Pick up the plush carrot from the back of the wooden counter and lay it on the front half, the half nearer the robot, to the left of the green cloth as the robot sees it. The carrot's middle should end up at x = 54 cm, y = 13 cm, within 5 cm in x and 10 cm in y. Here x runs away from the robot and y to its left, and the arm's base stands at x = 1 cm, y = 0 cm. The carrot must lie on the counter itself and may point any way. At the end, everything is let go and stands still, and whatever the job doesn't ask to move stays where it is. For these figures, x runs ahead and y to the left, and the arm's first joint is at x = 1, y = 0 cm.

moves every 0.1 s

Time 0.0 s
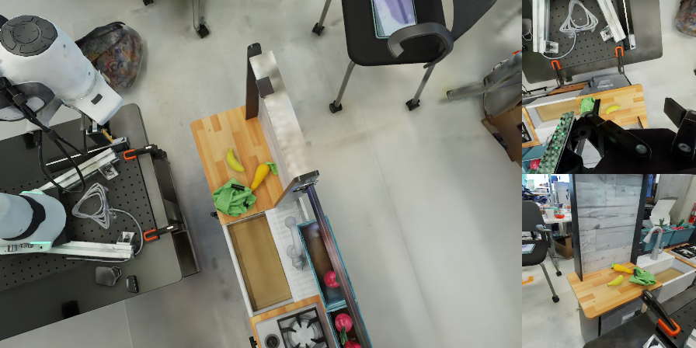C580 R413708317495600497488502599085e314615261

R508508498500498499500
R516515496500495498500
R530530492500491497500
R541542487499487496500
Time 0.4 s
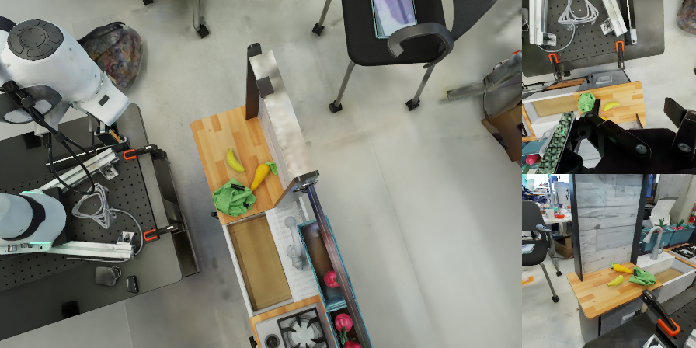C580 R417712317498600498484502599085e318614262

R552553484499484496500
R558560482499482495500
R561564483499481495494
R561565483499480495494
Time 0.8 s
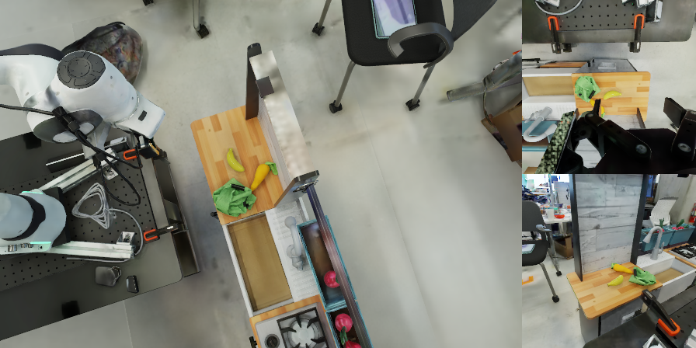C580 R431726313504600498470503595085e331611266

R561566485499480495493
R561565486499480495500
R562565487499480495500
R564565489499480495500
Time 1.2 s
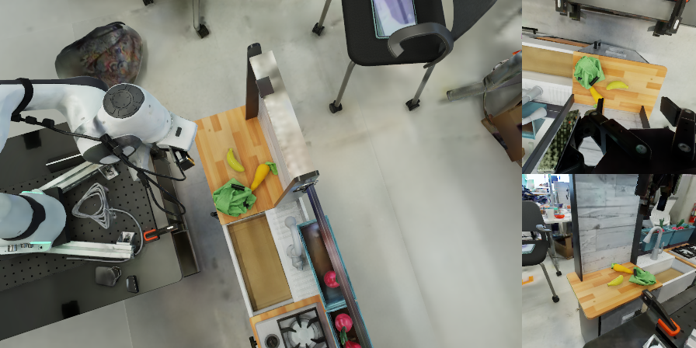C580 R449747308512599499451507587077e356614271

R564567490499480495500
R564569490500480494500
R563571491500479494494
R562572491500479494494
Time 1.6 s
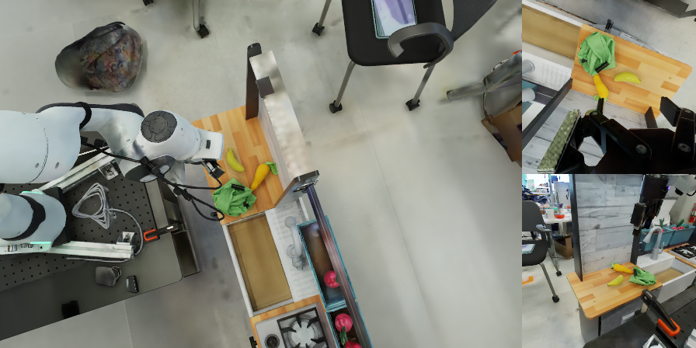C580 R465767305518598502436510576074e379623274

R561574493499479494493
R560576495499480494500
R553572497499481494500
R547568499500483494500
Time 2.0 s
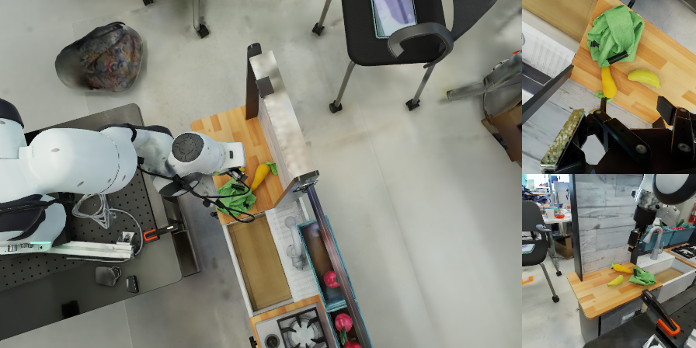C580 R479787303522597505424514563070e398638275

R538557500500485494500
R531546501500488495500
R524532501499490496500
R519522501499492497500
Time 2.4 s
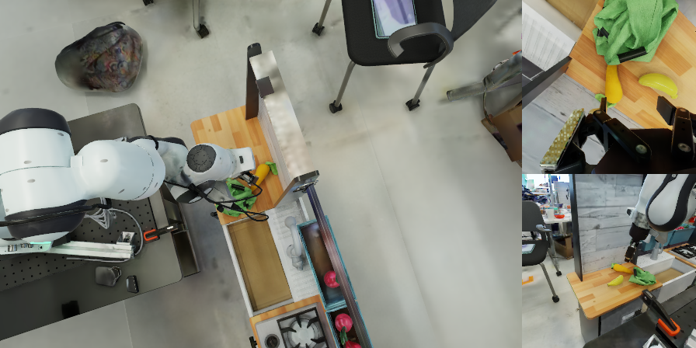C580 R486802303525596508418517555070e408651275

R514511500499495497500
R510504498499496498500
R507501497499497498500
R506499497499497498500
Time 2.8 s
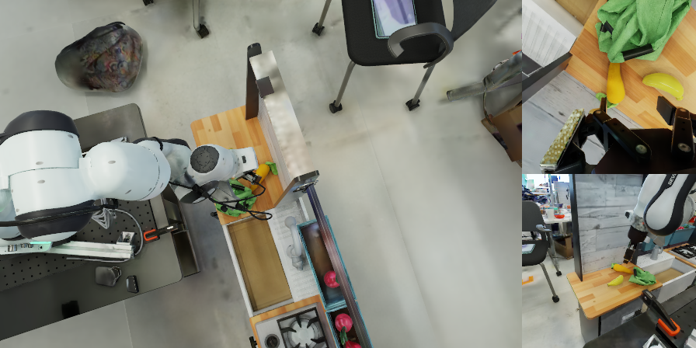C580 R488804304526596509417517553070e410654275

R505499497
R504500497
R503500498
R502501499
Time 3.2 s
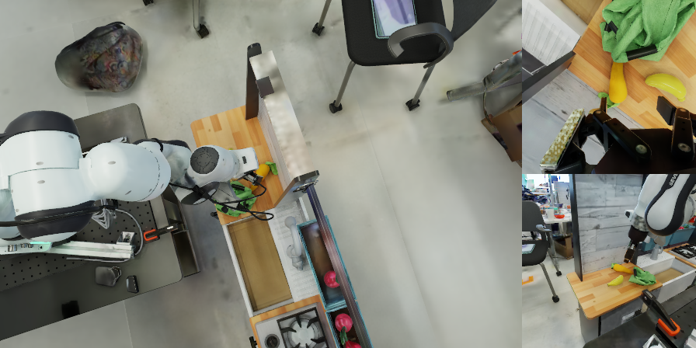C580 R489803303527596508417519552070e410654275

hold
hold
hold
hold
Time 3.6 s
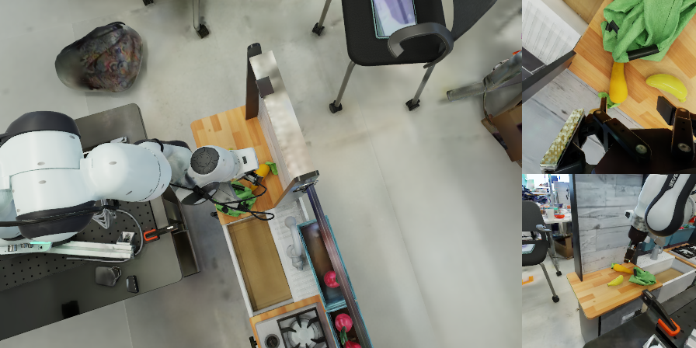C580 R489804303527596509416519551070e410655275

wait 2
R505507502
R511515505
R516525507500500499500
R519532508
R520537508500499499500
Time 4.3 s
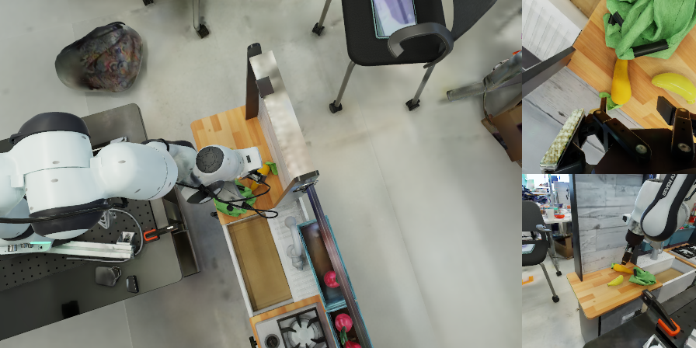C580 R492808304528596508416520550070e412659276

R521539508
R520540507
R519540506501500498500
R516534505
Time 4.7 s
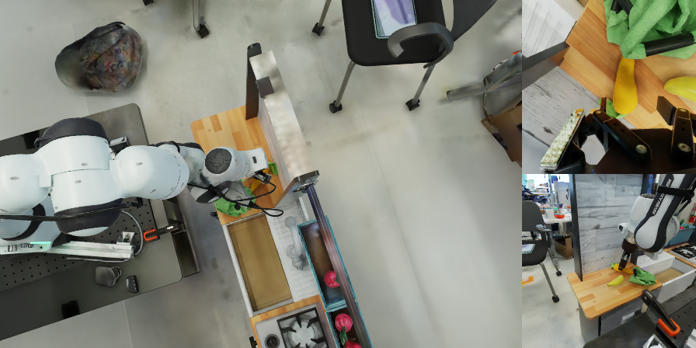C580 R497820306528595509416520550070e416672278

R514528504
R511520503
R509513503
R507506502500500500460
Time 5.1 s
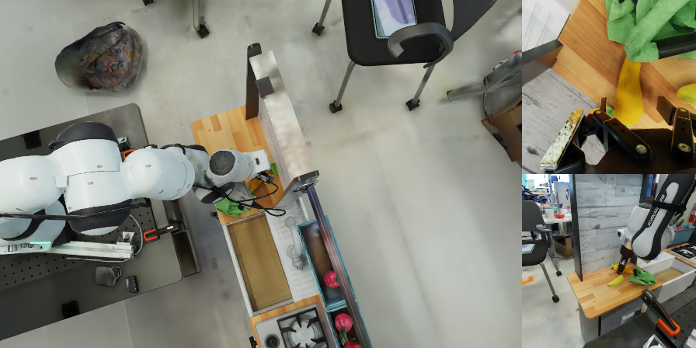C580 R499826307529595509416521549069e418679278

R505503501500500500460
R503501501500501500460
R501501500500501501460
R500501500500501501460
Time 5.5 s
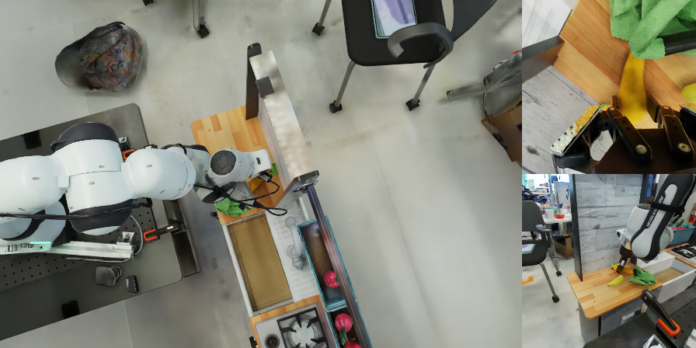C580 R500827308530595509416522549037e418680278

R500501500500501501460
R496494503500501501468
R492488505500501501469
R486478510500501501469
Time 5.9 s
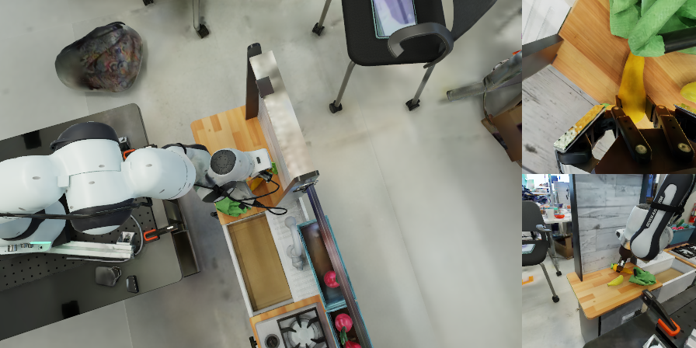C580 R500826309530595510415522548032e417679279

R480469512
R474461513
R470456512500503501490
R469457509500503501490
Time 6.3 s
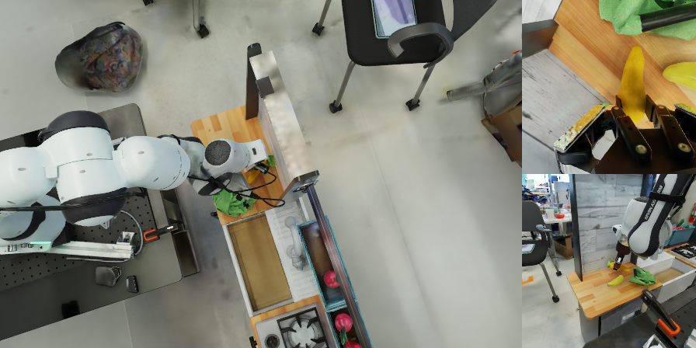C580 R497821313530595510415522547032e416674282

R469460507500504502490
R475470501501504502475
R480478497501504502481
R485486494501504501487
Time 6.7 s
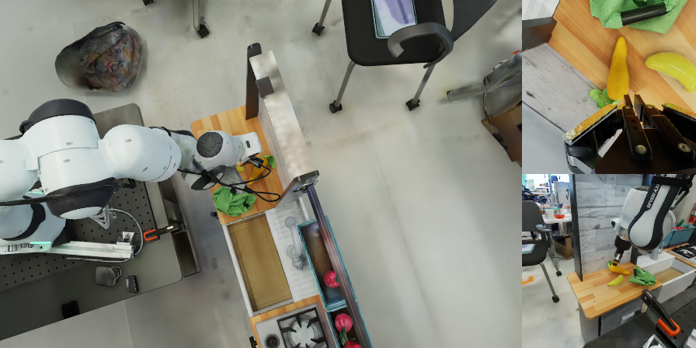C580 R493813316530595510415522547005e413666285

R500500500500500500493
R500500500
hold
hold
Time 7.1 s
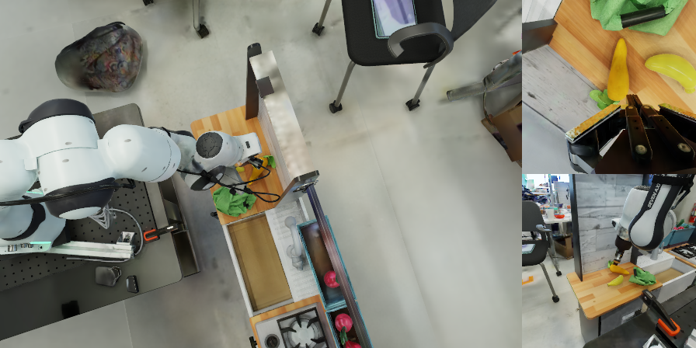C580 R493813316530595510415522547001e412665285

hold
R501499499501502500540
R502499497502504500540
R504500495503506500540
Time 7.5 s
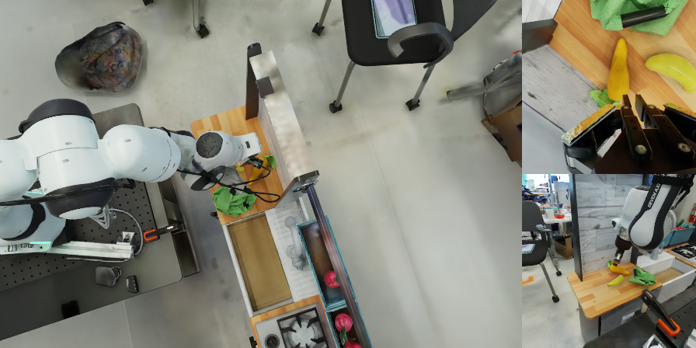C580 R493813316530595509415522547015e413665285

R506500493504509500540
R507503493504510500540
R507506495504510499539
R508514498504508499530
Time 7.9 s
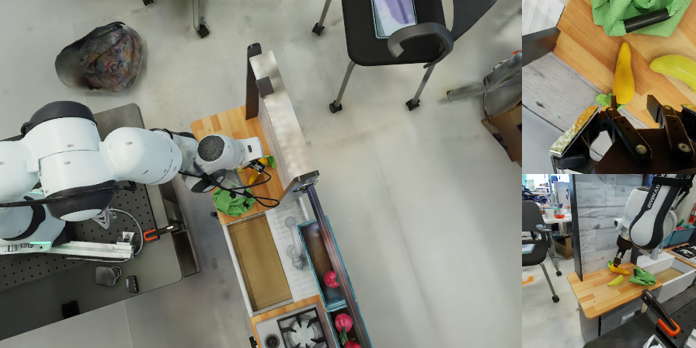C580 R494813314531595509418521553048e413667284

R509521501503506499522
R511528502503505500514
R513531504502504500506
R513529504502504499500
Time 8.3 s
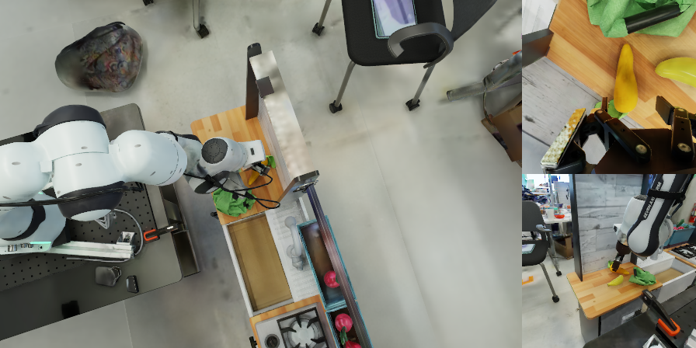C580 R496820314531595509419521554067e415673284

R513526504502504499500
R511520504502504499500
R509514503502503500500
R507508503502503500460
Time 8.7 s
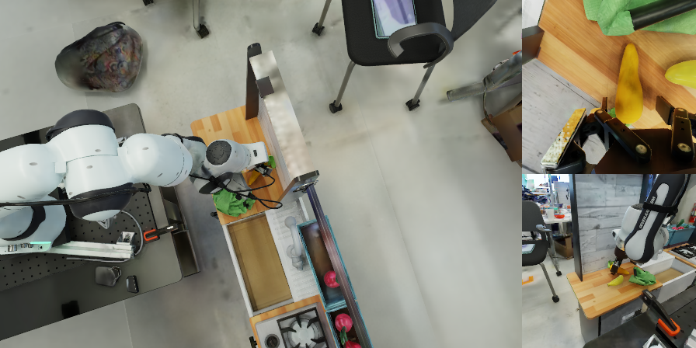C580 R498826314531594509419521555066e416679285

R505503502502503500460
R503501502502503500460
R501500501502503501460
R500500501502503501460
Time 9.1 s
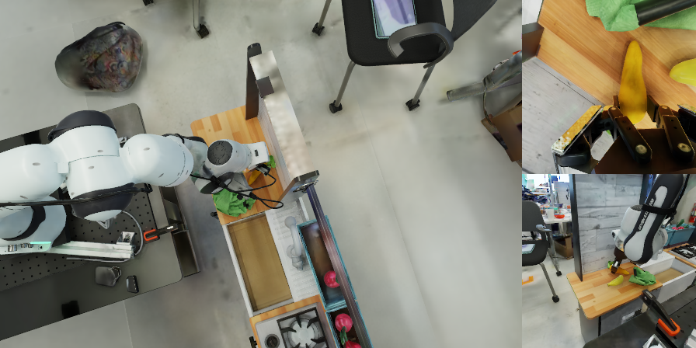C580 R499827315532594510419522555035e416681285

R500500501502503501463
R500501501502503501470
R500501500501503501470
R497497501501502501470
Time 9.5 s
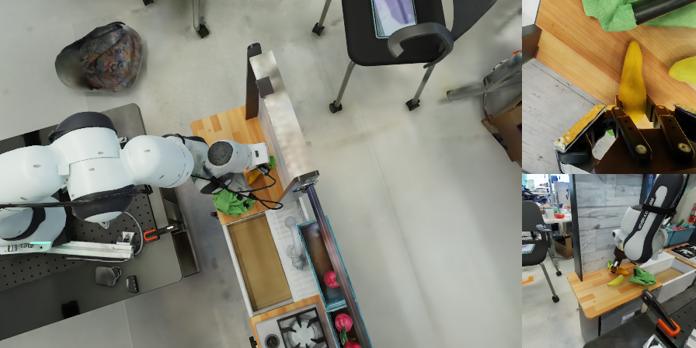C580 R500827315532594510421521557031e417681284

R494492502
R487483504
R481474505
R474463507
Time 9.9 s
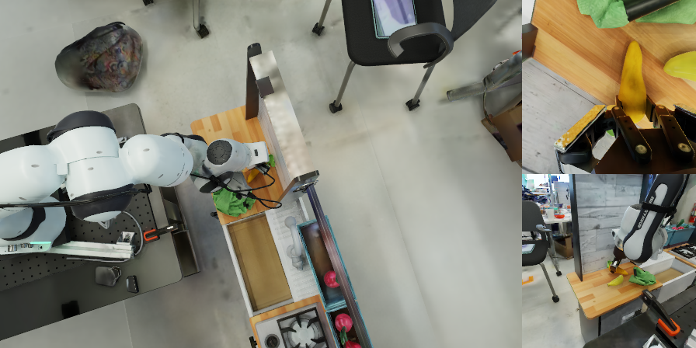C580 R498825317532594511421520558031e416679285

R468454509
R466453508
R467454505
R473465499
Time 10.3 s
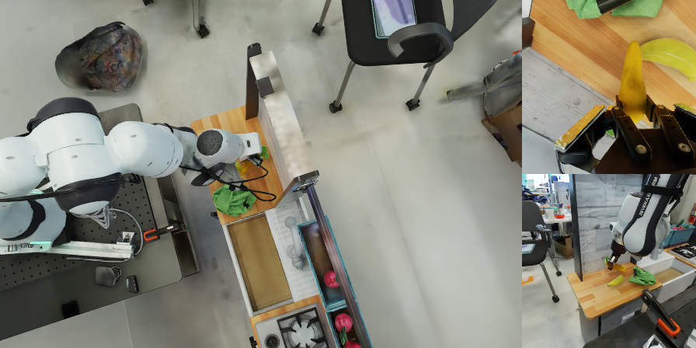C580 R493816321531594512421519558031e413669287

R480475494
R486484492
R490489491
R492491493
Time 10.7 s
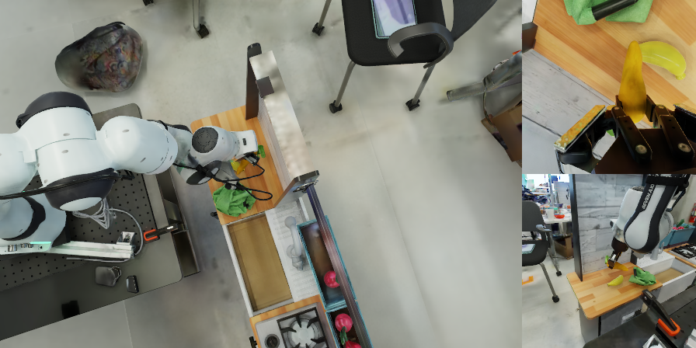C580 R490813321531595511421519558031e411665288

R493490494
R493490496
R495492498
R496495500
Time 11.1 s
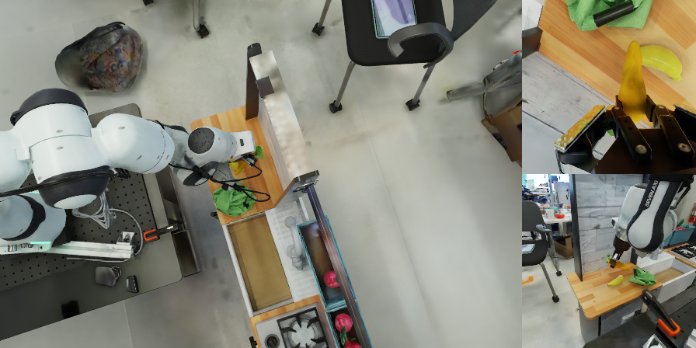C580 R488811320531594510421520558031e410663289

R499498500
hold
R501502499
R502503500
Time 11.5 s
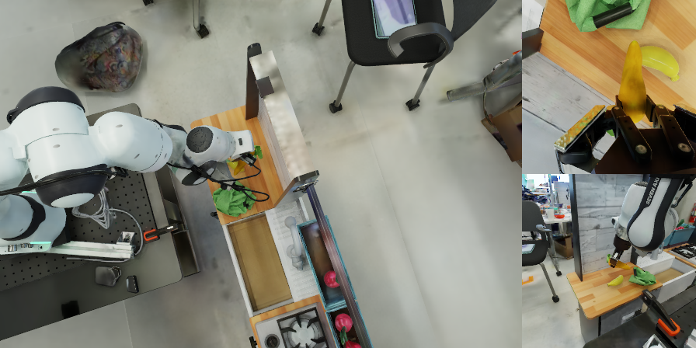C580 R488810320531594510421520558031e409662290

R502503500
R502503501
R502503501
R502503501
R502503501
R502503501
R492501508
R482499515
R471497523
R462496527
